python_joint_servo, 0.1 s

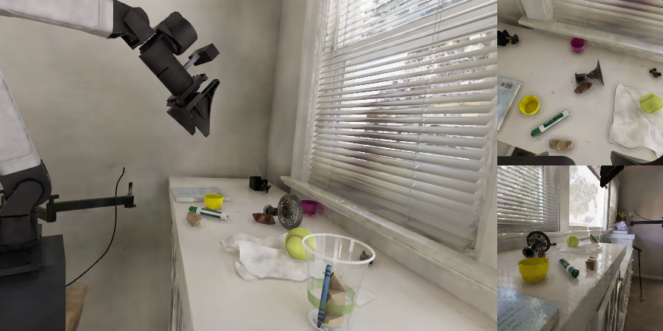R joints 1 71 71 -42 1 -1, 331 -1 237, 75 -1 -67, 1 -100 2, 73. Camera 47 -644 261, 55 82 -14, 83 -55 8
arm.servo_j([0.010, 1.240, 1.242, -0.733, 0.019, -0.016])
arm.gripper.move(0.073)

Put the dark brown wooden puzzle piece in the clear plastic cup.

arm.servo_j([0.033, 1.272, 1.228, -0.693, 0.072, 0.034])
arm.gripper.move(0.044)
